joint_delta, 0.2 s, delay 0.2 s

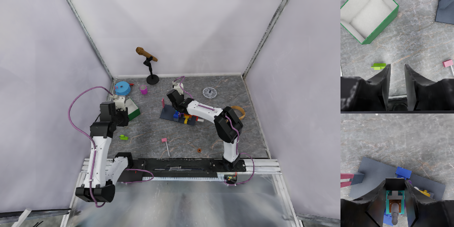R joints 45 110 82 -16 33 28, 400 -2 133, 80 6 -60, 8 -100 0, 30. L joints 0 46 58 -56 3 4, 216 295 236, 71 -6 -70, -10 -99 -1, 22. Camera -173 0 971, 50 5 -87, 1 -100 -5

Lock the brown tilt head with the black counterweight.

R498503494508499498470 L500500500500500500501
